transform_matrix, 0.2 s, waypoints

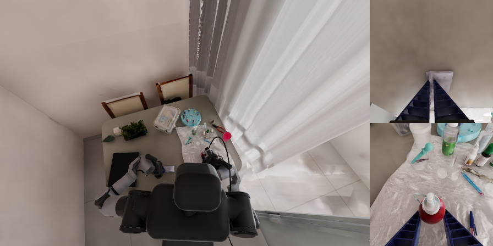R 363 -124 66, 62 44 -65, 57 -82 -1, 37. L 240 185 14, 4 -26 -96, 99 13 0, 8. Camera 12 9 1239, 47 2 -88, 3 -100 -1
right matrix: 0.537 0.569 0.623 0.363 0.361 -0.822 0.440 -0.124 0.763 -0.012 -0.647 0.066; gripper: 0.037
left matrix: -0.123 0.992 0.037 0.240 0.956 0.129 -0.262 0.185 -0.265 0.003 -0.964 0.014; gripper: 0.008

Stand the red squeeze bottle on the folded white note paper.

right matrix: 0.529 0.572 0.626 0.365 0.368 -0.820 0.438 -0.124 0.764 -0.001 -0.645 0.079; gripper: 0.026
left matrix: -0.126 0.991 0.034 0.239 0.957 0.130 -0.259 0.186 -0.261 0.000 -0.965 0.012; gripper: 0.000
